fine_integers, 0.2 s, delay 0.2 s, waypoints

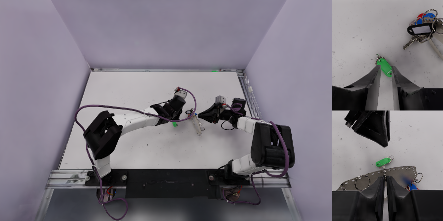R 296 -179 131, 22 97 -8, 97 -22 -4, 2. L 325 -49 98, 64 -33 -70, -42 -91 4, 19. Camera -110 11 854, 52 -1 -86, -1 -100 0
29621,-17862,13138,-14530,-11162,-13010,209,32540,-4908,9802,26635,-5689,11056,1893

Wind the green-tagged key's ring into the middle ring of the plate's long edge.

28116,-18000,13372,-14188,-11116,-12534,0,33156,-4535,6338,29345,-2801,7593,1984
